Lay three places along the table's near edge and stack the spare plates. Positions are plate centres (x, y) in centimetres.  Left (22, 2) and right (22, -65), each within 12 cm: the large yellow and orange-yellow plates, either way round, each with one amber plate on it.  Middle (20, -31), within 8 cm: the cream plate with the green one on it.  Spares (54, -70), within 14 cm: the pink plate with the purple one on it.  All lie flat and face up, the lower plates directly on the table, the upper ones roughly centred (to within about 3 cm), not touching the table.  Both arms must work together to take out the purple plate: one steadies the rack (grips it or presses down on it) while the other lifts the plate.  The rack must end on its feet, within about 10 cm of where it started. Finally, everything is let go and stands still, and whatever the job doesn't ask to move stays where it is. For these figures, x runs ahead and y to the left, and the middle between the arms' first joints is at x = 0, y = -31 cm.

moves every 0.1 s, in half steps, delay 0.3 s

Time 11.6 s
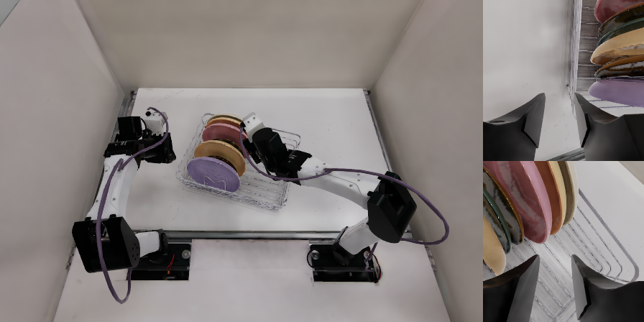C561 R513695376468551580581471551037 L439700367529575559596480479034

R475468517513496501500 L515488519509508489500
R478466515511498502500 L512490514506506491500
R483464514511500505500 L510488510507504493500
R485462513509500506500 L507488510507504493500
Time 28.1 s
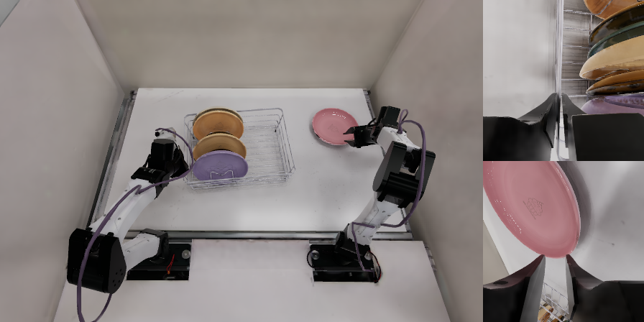C561 R606720403494583555513556418024 L450713365509569571595473514005

R415470453516460463507
R427472460519462460507
R434470463522464458507
R434472463524464457500
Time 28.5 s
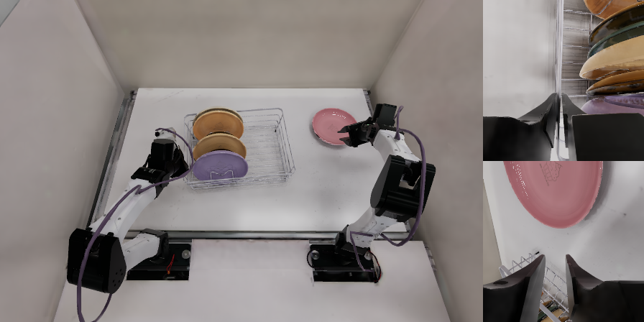C561 R597711398492580560527559424024 L450713365509569571595473514005

R435472464524464457500
R435472464524466457500
R436474466524466457505
R436478466526466456505
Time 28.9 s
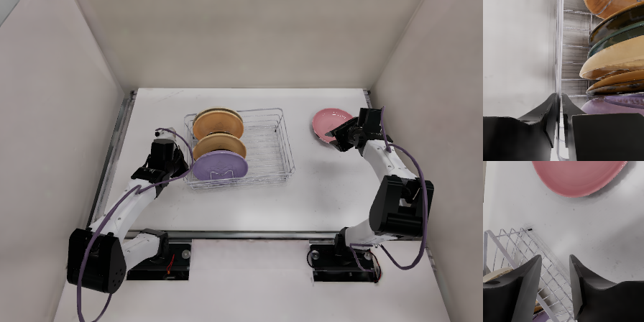C561 R583706392490575566550561438032 L450713365509569571595473514005

R438480465526466456505
R439482467527468458500
R440482468527468458500
R440482468527470458500
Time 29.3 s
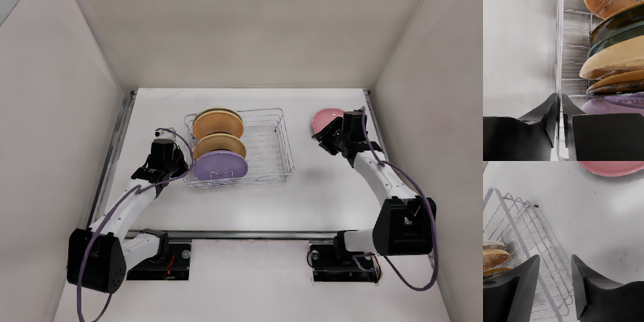C561 R568700386487567573573557461037 L450713365509570571595473514005

R440482468527470458505
R440484468529470457505
R441486470530470458506
R443488469530472458500
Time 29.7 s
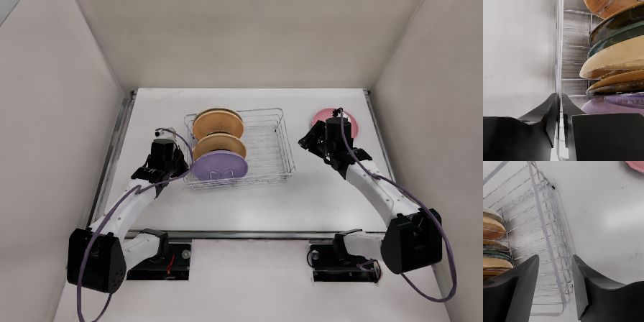C561 R555697380481561577587547484039 L450713365509570571595473514005

R444488470530472458500
R442488472531474460500
R442488472531474460500
R440490473532474461500
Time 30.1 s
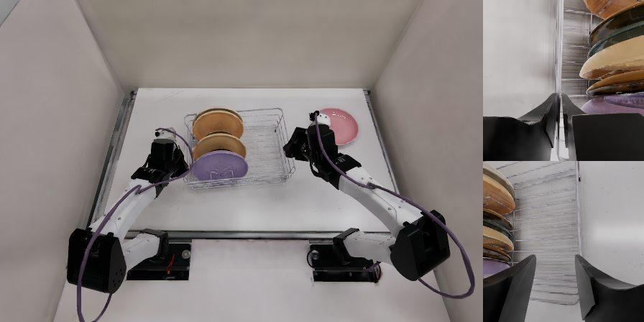C561 R543695374474556579593535506045 L450713365509570571595473514005

R440494473531472460500
R438496477531472460500
R437500478531472460500
R436496481532472461500
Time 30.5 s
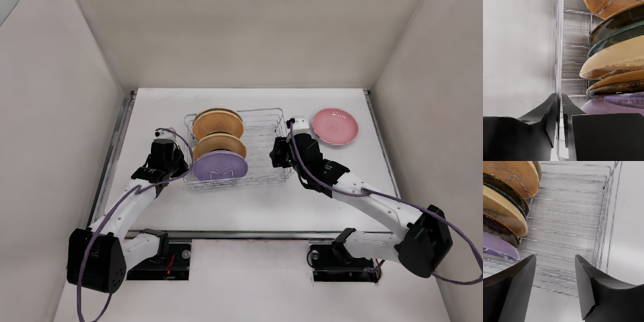C561 R529692367465549580594516531045 L450713365509570571595473514005

R458488492525484473500
R462480497526484475500
R462474501527484479500
R458472499526484482500
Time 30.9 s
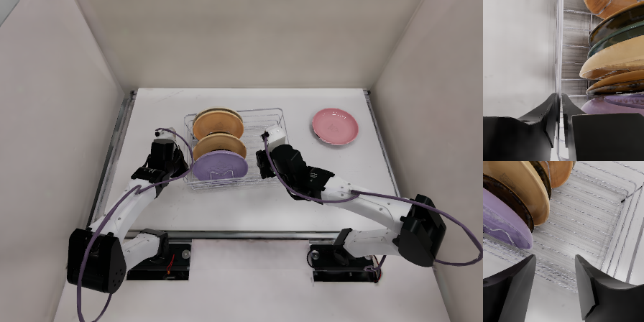C561 R518695361458548577587496549045 L450713365509570571595473514005

R457476498525482480500
R465478502524484482500
R470476506523486484500
R473478506521488488500
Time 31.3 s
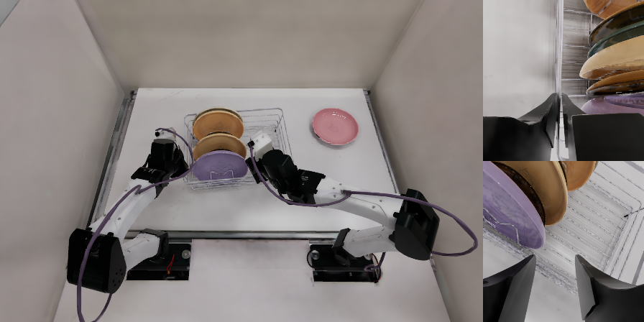C561 R512695359455547576580485557045 L450713365509570571595473514005

R479478505518492490500
R477480506518490490500
R476480507518486488500
R472482509522482485500
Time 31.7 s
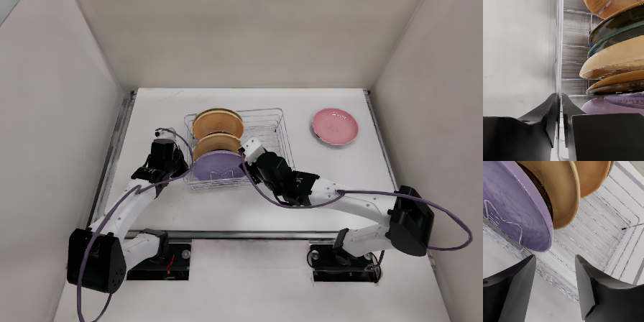C561 R508695358451546574573474564045 L450713365509570571595473514005

R473482506520482487500
R476482504516486492500
R481480503511490498500
R484478501508496502500
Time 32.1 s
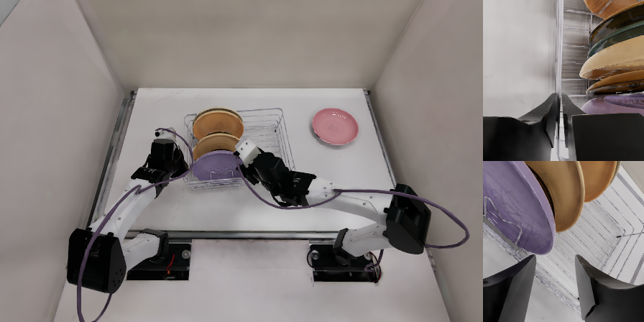C561 R506695358450545574567466566045 L450713365509570571595473514005

R485480503507498503500
R488480503507500503500
R489484502507500503500
R494490502
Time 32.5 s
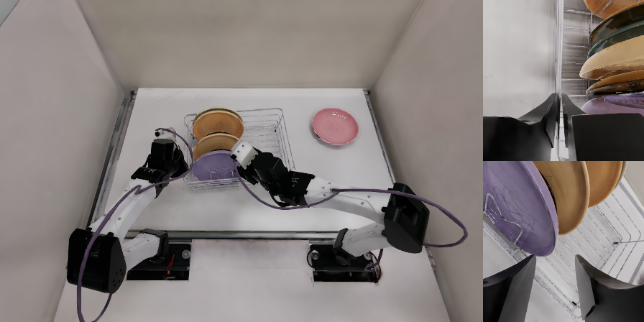C561 R505695359447545572561460569045 L450713365509570571595473514005

R499496503
R505500504
R505500504
R504500502
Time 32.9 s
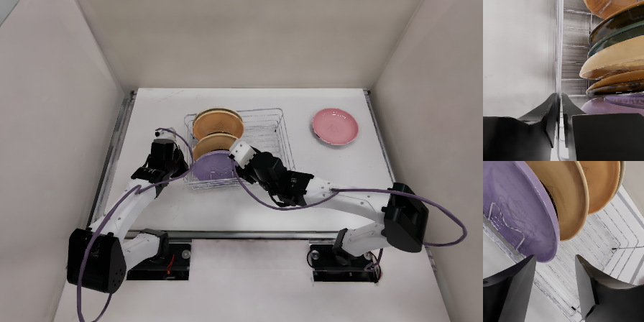C561 R503692358445542572560460569045 L450713365509570571595473514005

hold
hold
hold
hold
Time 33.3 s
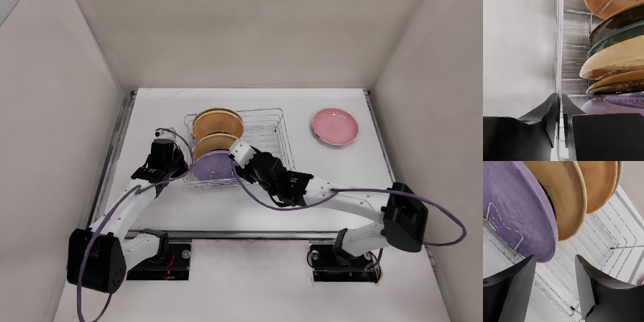C561 R503692359446542573561459568045 L450713365509570571595473514005

R492508510
R485514520
R479520529500502500500
R475522534
R477520537499502503500
R475514538
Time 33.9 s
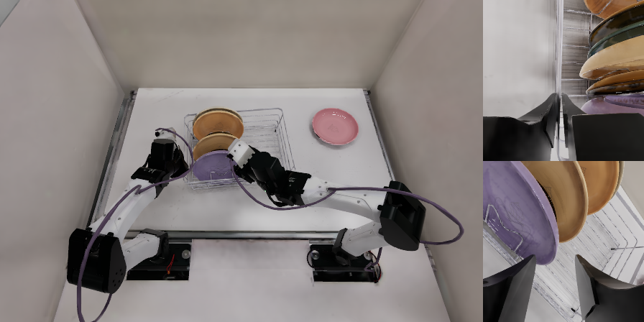C561 R502694360447542573561459568045 L450713365509570571595473514005

R481506525501500504483
R485500513501498504483
R492496503501498504460
R494494502499498503471
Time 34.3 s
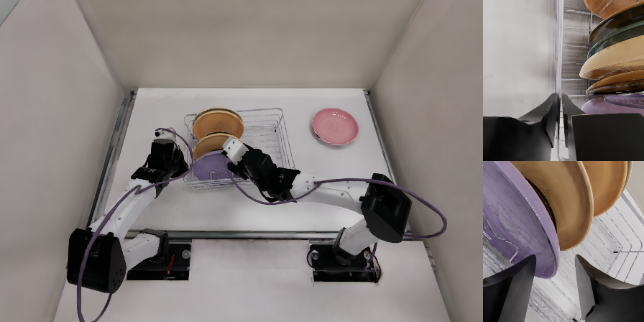C561 R499698365449543575562458566043 L450713365509570571595473514005

R496496501499498503483
R496498501
R494498499496498505500
R494498499
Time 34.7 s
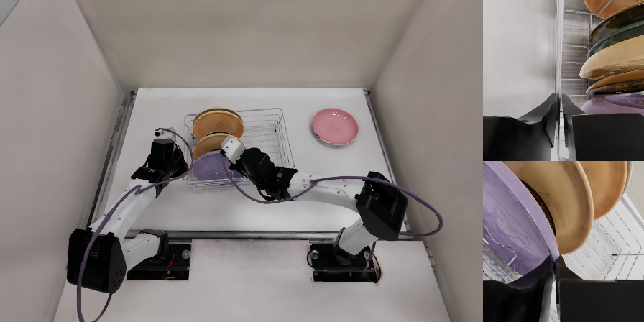C561 R498698366449543575561457566004 L450713365509570571595473514005

R497490488506500506496
R497482478519500507496
R502464474524500508496
R505446472527500508496
R511420481523500509496
R517400489519500507497
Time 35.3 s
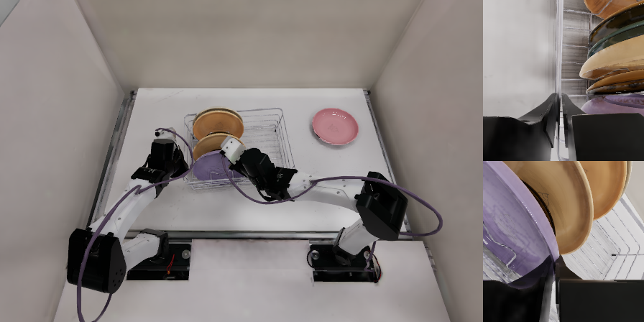C561 R498698366450542575561456566004 L450713365509570571595473514005

R521390495515500504497
R521384498514498503497
R521382503508498502496
R524388503
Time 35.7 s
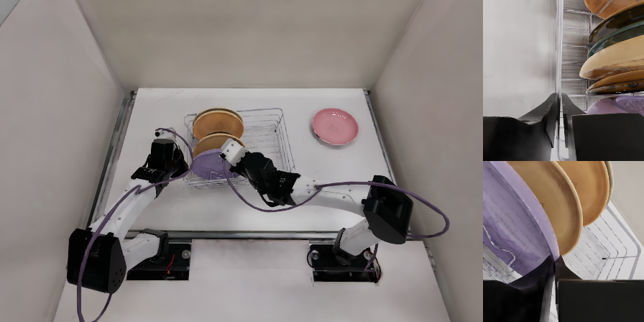C561 R498692364449534579562452562004 L450713365509570571595473514005

R527394504498498497496
R529400507494498494496
R532410508490498492496
R532416505488498493496
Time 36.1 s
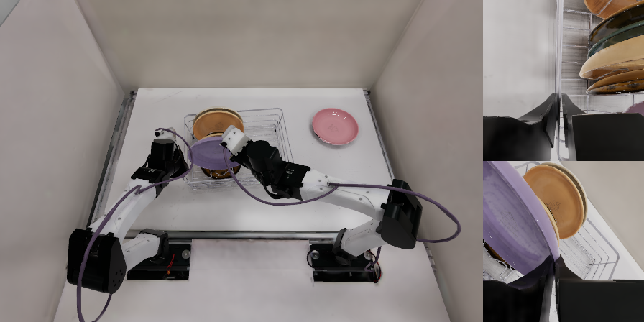C561 R498674365447529580564452560004 L450713365509570571595473514005

R526450499490498492496
R520486494492498491496
R510516490494498487496
R509524492495498489496
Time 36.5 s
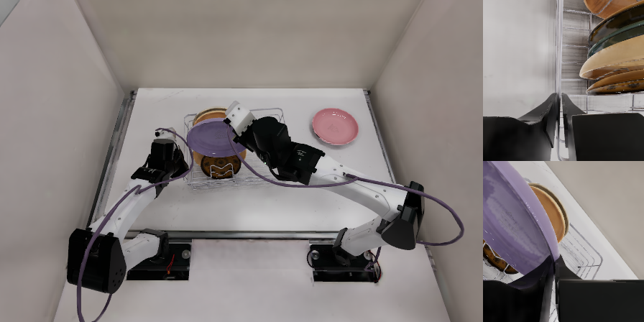C561 R501657368447530579565455561004 L450713365509570571595473514005

R507514496499498491496
R505508497
R503506498
R503504498
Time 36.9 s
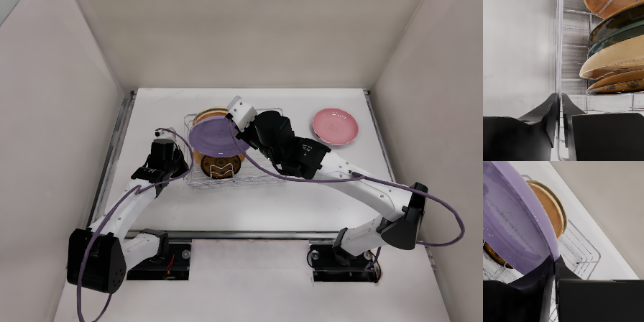C561 R503656367448534578564455562004 L450713365509570571595473514005

hold
hold
R502502499
R502504499
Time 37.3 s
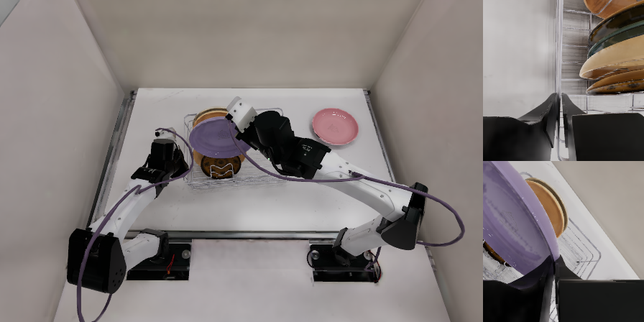C561 R503657367448535578563454563004 L450713365509570571595473514005

hold
hold
hold
hold
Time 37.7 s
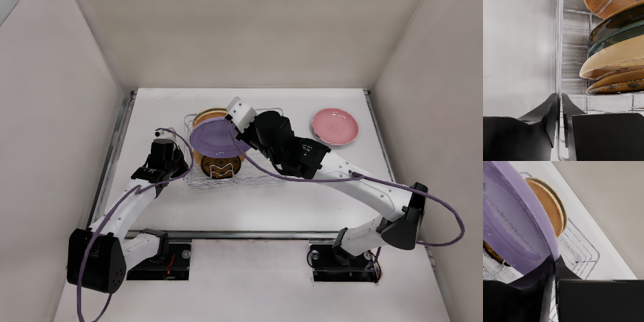C561 R503657367448535578562453563004 L450713365509570571595473514005

R502496499
R502496499
R529496504493510514496 L500500500500500500514
R560498510485522525496 L500500500500500500509
R585500515479530533496 L500500500501502502521
R596496520476536540497 L497508495497504507512
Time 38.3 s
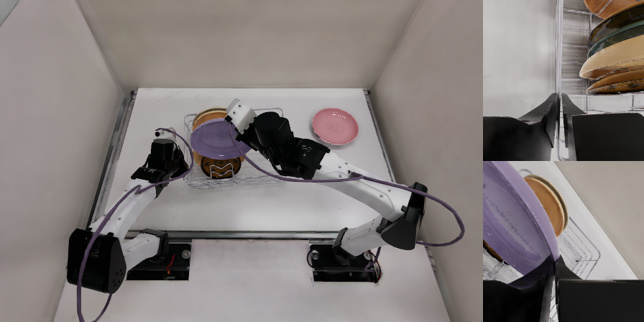C561 R503658367448536578562453563004 L450713365509570571595473514006

R592504518474536540496 L493502486494506509517
R583516516471536539496 L489492481493506507508
R578530519467534537496 L482468474493506507505
R577538521465534538497 L478448467493504507500
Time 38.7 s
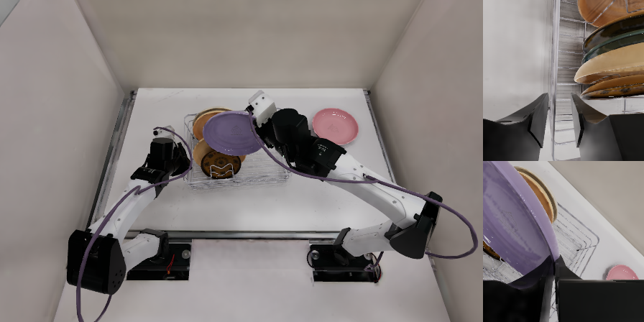C561 R516658370455535582576467556004 L451711367510567574594469515028

R577542521467534537497 L480458477495512513500
R574542520467534537497 L488476489493522519500
R570542518470534537496 L493502497491530526500
R568542522470534537496 L496508505489532527500
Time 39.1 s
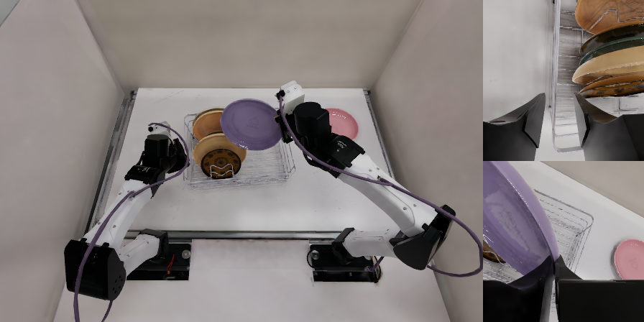C561 R531660375465539585590487542004 L449702367508564576594470515034

R566548523470534537497 L500506510492534527500
R565550524470534537497 L500500514496534527500
R562552523473534538496 L501498516499536527500
R560556525473534538496 L503498519499536527500
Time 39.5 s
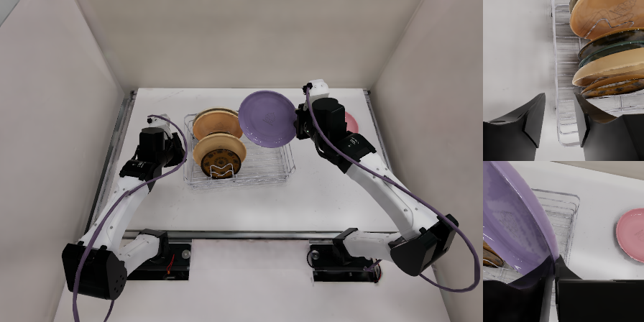C561 R544666379475545586597506525004 L448696369510563577597478506034

R557560527473532538496 L504498524499536527500
R556562530473532535496 L505498525499536527500
R554566533473532535497 L508498526502536528505
R554570533473532535496 L509498528502536528505
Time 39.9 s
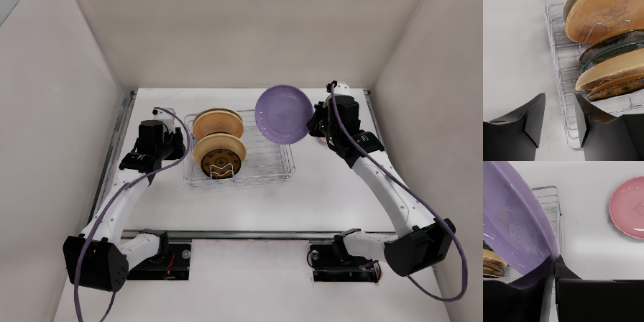C561 R556672383484551584597524504004 L448693373513562578599488493034

R554568533474532537497 L510498529502536528500
R555566535476532536497 L512498533504536527500
R555562535479532536497 L515500533504536527500
R554562536480532535497 L517500532504536527500
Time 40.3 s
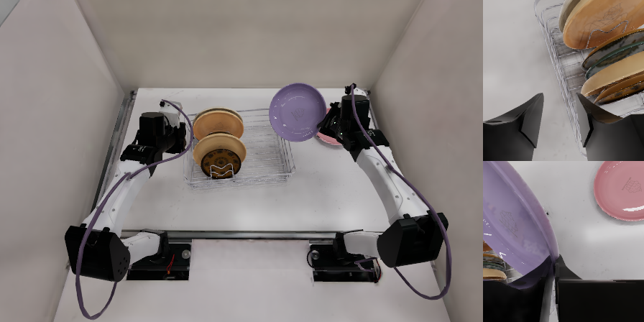C561 R568681387491559580591537483004 L448690377516561578598500480038

R555560538480532535497 L520500533505538525500
R555562538480532535497 L522500533505538525500
R555560538481532537497 L526504531507540524500
R556554540483532536497 L527506530507540524500
